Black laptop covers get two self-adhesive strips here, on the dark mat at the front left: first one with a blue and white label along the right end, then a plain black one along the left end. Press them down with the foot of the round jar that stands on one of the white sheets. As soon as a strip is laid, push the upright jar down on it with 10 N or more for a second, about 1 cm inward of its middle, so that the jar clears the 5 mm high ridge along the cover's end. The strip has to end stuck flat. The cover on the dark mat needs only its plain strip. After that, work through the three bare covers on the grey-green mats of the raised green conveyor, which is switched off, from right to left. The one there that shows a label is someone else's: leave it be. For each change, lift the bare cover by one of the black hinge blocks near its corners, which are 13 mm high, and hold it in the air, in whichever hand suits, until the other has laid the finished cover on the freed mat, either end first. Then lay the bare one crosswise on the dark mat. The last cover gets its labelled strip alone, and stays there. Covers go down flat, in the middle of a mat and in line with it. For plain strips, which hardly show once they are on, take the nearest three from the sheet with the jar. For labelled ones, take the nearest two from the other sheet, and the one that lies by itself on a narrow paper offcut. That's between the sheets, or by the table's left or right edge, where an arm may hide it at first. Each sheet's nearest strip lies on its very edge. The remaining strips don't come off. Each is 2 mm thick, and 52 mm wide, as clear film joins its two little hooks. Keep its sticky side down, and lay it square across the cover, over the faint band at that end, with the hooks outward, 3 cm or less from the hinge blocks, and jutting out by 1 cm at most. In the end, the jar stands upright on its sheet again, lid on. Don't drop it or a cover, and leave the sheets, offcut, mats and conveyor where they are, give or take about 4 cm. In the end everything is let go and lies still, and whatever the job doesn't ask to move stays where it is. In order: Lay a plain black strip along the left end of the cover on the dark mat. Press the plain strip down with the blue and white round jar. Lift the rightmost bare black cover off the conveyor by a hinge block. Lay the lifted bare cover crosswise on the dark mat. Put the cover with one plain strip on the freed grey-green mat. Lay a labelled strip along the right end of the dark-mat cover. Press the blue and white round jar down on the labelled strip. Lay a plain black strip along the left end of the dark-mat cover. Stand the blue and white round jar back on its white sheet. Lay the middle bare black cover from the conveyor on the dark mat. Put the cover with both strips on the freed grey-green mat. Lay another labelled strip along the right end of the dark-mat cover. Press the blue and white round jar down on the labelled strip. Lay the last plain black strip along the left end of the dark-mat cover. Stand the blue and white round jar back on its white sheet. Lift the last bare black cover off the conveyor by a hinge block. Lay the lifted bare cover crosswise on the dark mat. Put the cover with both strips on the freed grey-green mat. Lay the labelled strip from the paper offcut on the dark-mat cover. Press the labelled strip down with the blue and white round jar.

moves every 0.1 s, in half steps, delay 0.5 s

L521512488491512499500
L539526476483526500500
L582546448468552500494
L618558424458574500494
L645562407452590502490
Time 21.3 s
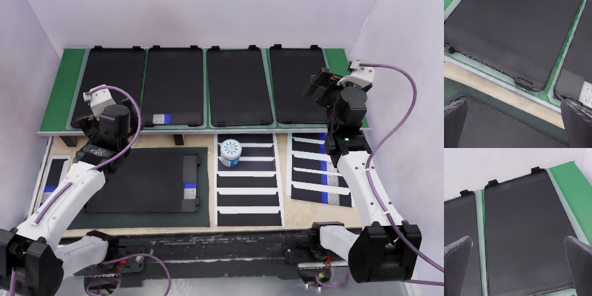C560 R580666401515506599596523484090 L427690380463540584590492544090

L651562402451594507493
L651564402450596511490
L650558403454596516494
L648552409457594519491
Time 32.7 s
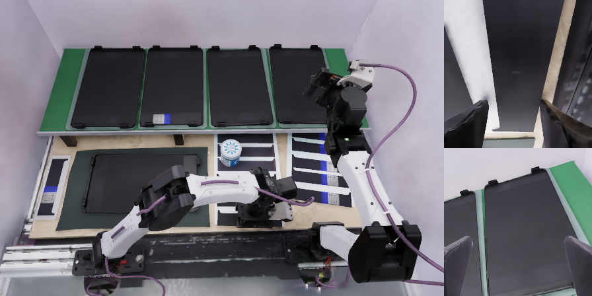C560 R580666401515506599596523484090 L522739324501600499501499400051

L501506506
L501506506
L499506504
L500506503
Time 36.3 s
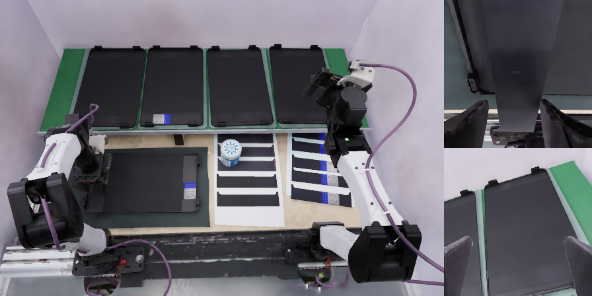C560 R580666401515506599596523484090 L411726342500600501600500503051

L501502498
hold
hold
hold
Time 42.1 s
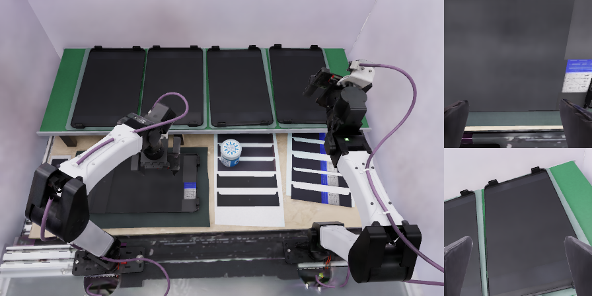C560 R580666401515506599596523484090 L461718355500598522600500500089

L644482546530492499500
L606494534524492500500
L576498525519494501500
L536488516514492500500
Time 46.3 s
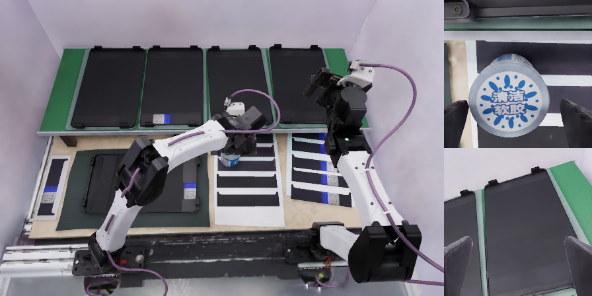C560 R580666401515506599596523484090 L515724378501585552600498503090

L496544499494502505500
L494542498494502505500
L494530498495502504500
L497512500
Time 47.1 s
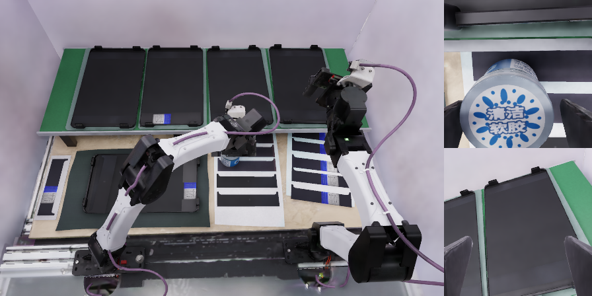C560 R580666401515506599596523484090 L514731378499587550600500501090

L502494501
L500496500
L502496501
L502496501
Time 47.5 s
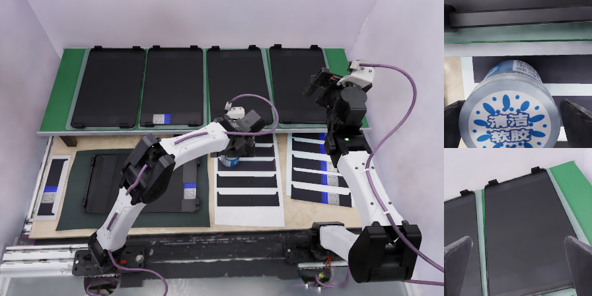C560 R580666401515506599596523484090 L514731378500587550600500501090

L502496501
L502496501
L500496500500500500460
L502496501500500500460
L502496501500500500460
L502496501501498498465
L502496501501498498465
L502496501501498498465
L502496501
L502496501
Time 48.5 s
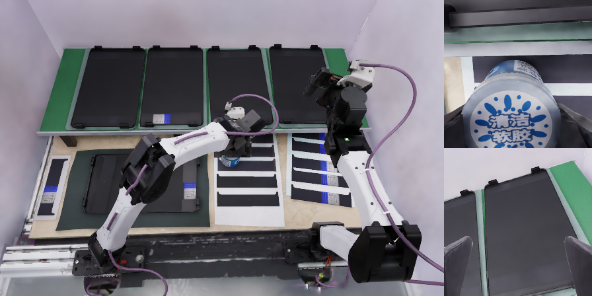C560 R580666401515506599596523484090 L514731378500587549600500501067

L502496501
L502496501
L500492500
L500488500
L500470497
L500452493
L489430487
L478412482501500498490
L442410478503504495490
L417404478509506491490
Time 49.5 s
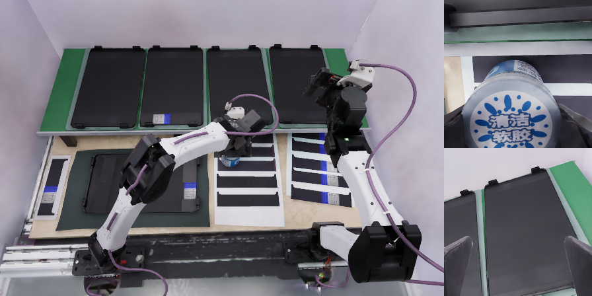C560 R580666401515506599596523484090 L514731378499587549600500501067

L376422470510508490490
L347446474509510494490
L333474472507510497490
L334490467503514500490
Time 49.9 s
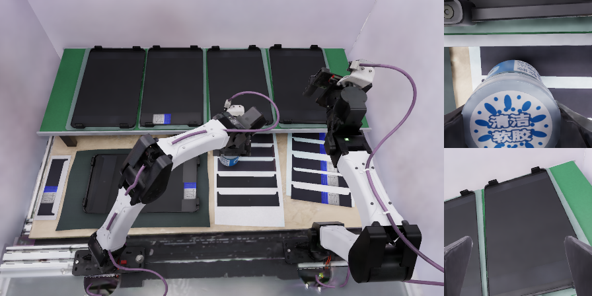C560 R580666401515506599596523484090 L512726377498588548600502501067

L341496465504516498490
L343496462504518498490
L345496463504520498490
L347498462504524498490
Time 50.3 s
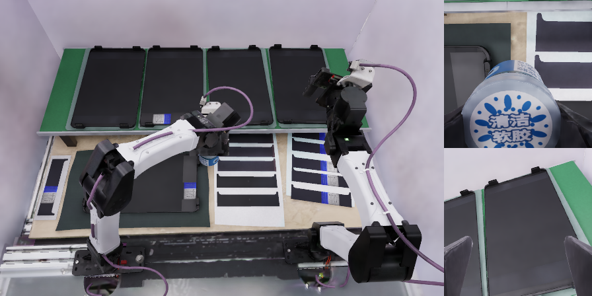C560 R580666401515506599596523484090 L492717371499587549600500501067

L351502465504526498490
L354506464506528499490
L353510469507522500490
L352514473507516500490
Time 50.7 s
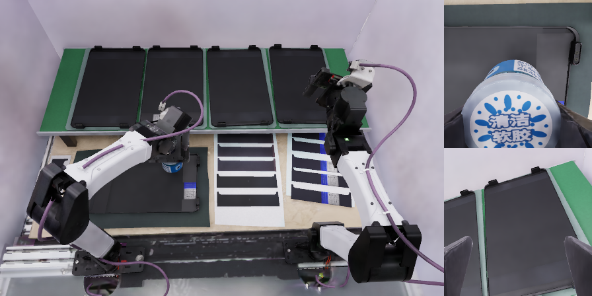C560 R580666401515506599596523484090 L463716365499588547600501501067

L377526476504508501490
L404538480503506500490
L454540489503512500490
L487536501507516497490
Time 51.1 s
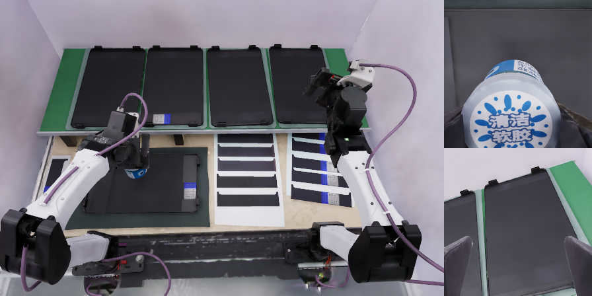C560 R580666401515506599596523484090 L436715359500588548600500501067

L506522512508518499490
L510514514510514497490
L510508514507512497490
L508508513507510497490
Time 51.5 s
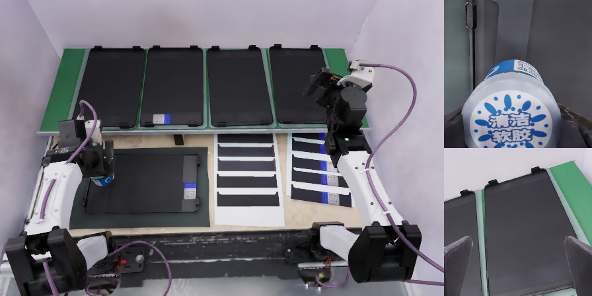C560 R580666401515506599596523484090 L412719353495588547600501509067

L509510511507510497490
L509510511507508497490
L509510509504506498490
L507506505
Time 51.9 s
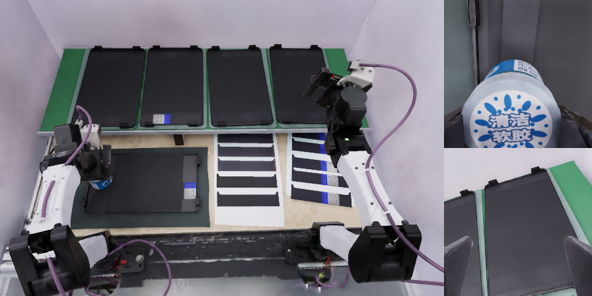C560 R580666401515506599596523484090 L411720353496588548600501506067

L502502504
hold
hold
L502504497
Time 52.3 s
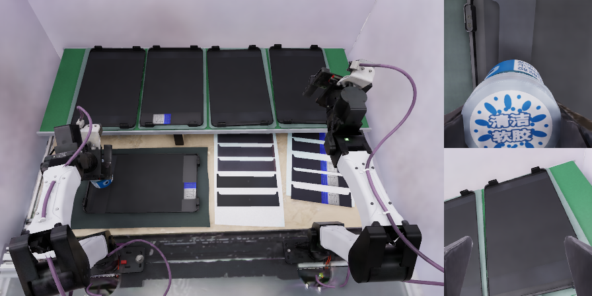C560 R580666401515506599596523484090 L412721354498587549600500503067

L502502497
hold
hold
L498506499502500501490
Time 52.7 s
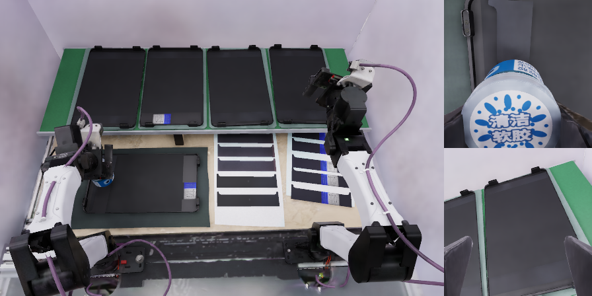C560 R580666401515506599596523484090 L412721355499586551600500502067

L497512500
L498520503506500502490
L497524508509500501490
L497522508506500502490
L496516509
L497510510502500501490
L497512508500500500490
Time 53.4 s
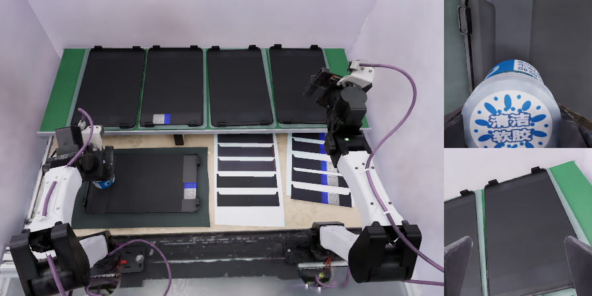C560 R580666401515506599596523484090 L412723354499587550600500502067

L499512502496500499490
L498510499
L504516481490500497490
L508526461481500496490
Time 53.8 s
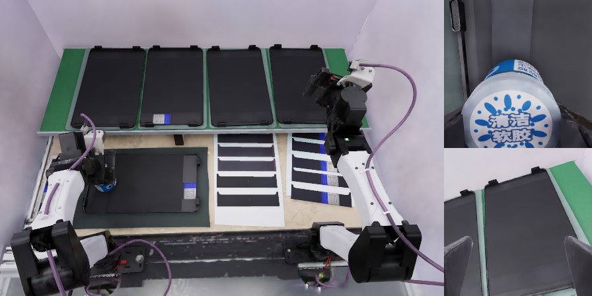C560 R580666401515506599596523484090 L412728354499586550600500502067

L515546424463498493490
L523566389448498490490
L528578365438498487490
L531590343427498485490
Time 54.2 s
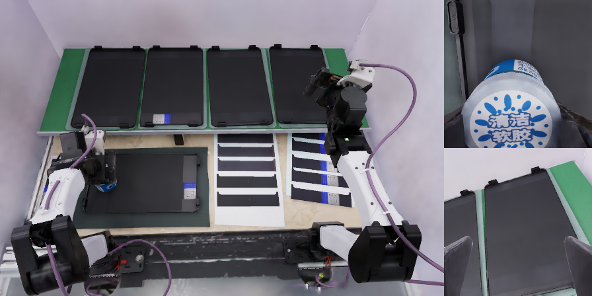C560 R580666401515506599596523484090 L412729354499587549600500502067

L532590341427498485490
L533588340426498487490
L536584344429500486490
L534584342429498486490
L533584344427498485490
L533584344427498485490
L533584344429498486490
L533584344429498486490
L533584344429498486490
L533584344427498485490
L534584342427498485490
L533584344429498486490
L531576357435500488490
L526566374442500488490
L519542415461500492490
L509518457481500496490
L506502482493500500490
L498488506504500501490
L498486506506500502490
L497482508508500503490
L497482508508500503490
L497484508506500502490
L495486507506500502490
L497488505
L498488506
L498488506
L498488506
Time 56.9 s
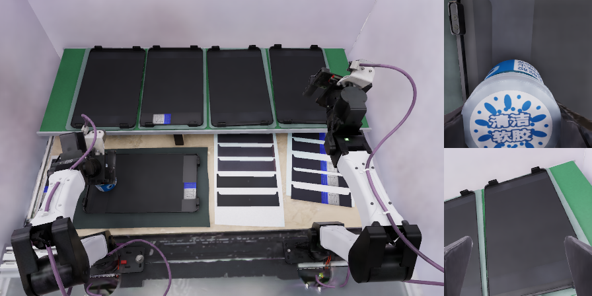C560 R580666401515506599596523484090 L412729354499586550600500502067

L498490506
L499494504
L499496504
L499496504
L499496504
L499496504
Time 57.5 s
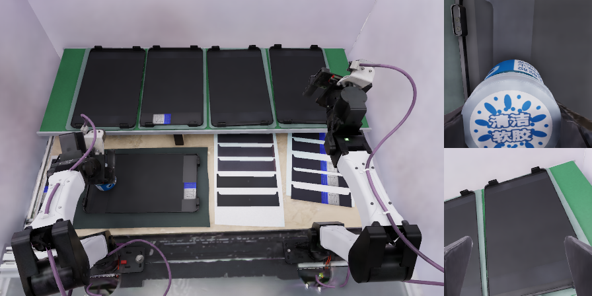C560 R580666401515506599596523484090 L412728354499586552600500502067

L498496503
L499496504
L499496504
L499496504
L498496503
L499496502
L500496503
L500484503
L500472503
L505452496498496499490
L514438488494494498490
L541446490491484496490
L572460495491472496490
L620488507489474495490
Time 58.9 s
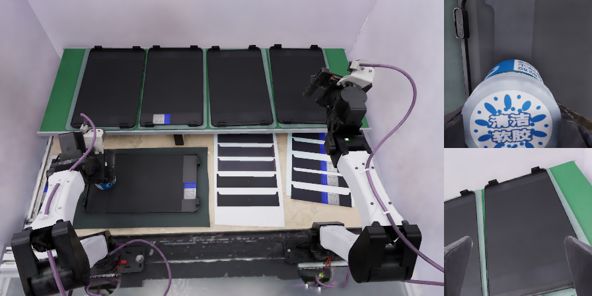C560 R580666401515506599596523484090 L412726356498584554600501501067

L647504514490472493490
L659514522491476496490
L659518528491478499490
L654518529490478503490
